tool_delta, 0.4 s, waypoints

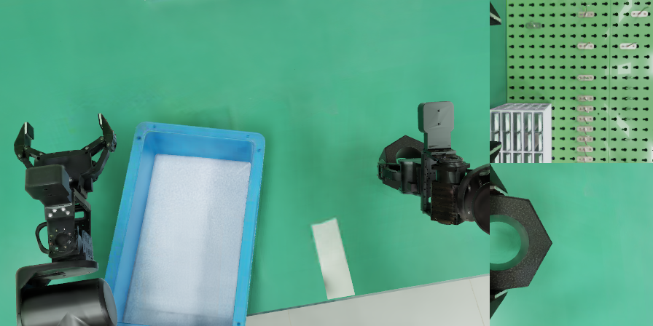R 296 1007 438, -3 83 55, 100 0 6, 86. L -280 826 449, -13 -9 99, 99 0 13, 105. Camera 1089, 0 92 40, 100 0 0

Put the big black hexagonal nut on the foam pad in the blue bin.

R527403431532500452459
